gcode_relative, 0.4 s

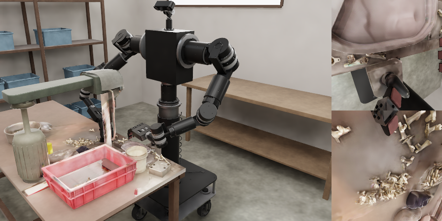R 453 -305 45, -54 35 -77, 78 54 -31, 117, tips -37 84 167, 69 210 227, 66 239 203, 64 257 170. L 305 70 51, -94 -28 -21, -35 80 49, 117, tips -33 -92 164, 55 -218 212, 49 -244 186, 47 -262 154. Base. Camera 1497 1411 924, -67 -66 -34, -71 71 0

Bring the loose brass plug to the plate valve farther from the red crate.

T1 G91 G1 X-0.5 Y0.2 Z-4.8 A-0.3 B-0.5 C0.1 S117.0
T2 G91 G1 X5.7 Y-1.5 Z-1.2 A0.1 B-0.3 C0.0 S117.3
T2 M100 (thumb) 0.6 1.8 3.6
M100 (base) 0.0 0.0 0.1
